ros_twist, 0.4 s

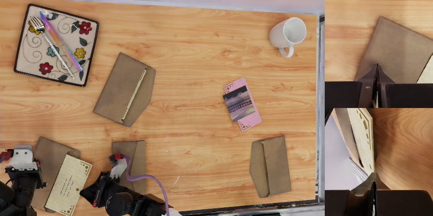R 168 294 33, 21 76 -61, -19 -58 -79, 1. L 262 433 29, 60 -1 -80, 1 -100 2, 0. Camera 448 204 857, -2 -18 -98, 1 -98 18

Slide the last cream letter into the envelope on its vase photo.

right_twist: {linear: {x: 0.001, y: 0.000, z: 0.000}, angular: {x: 0.01, y: 0.00, z: 0.00}}
right_gripper: {position: 0.000}
left_twist: {linear: {x: 0.000, y: 0.000, z: 0.000}, angular: {x: 0.00, y: 0.00, z: 0.00}}
left_gripper: {position: 0.000}
